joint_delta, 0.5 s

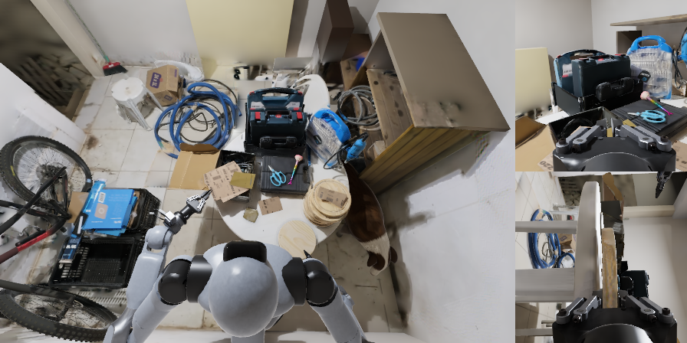R joints -123 57 34 82 -90 20 71, 115 -288 18, 84 55 -1, 2 -1 100, 19. L joints 111 -54 -60 -134 -37 12 30, 368 196 247, 77 -60 -22, -62 -79 0, 8. Camera 26 -18 1247, 41 -1 -91, 1 -100 2

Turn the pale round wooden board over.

R519507492474491489514481 L500500500500500500500501
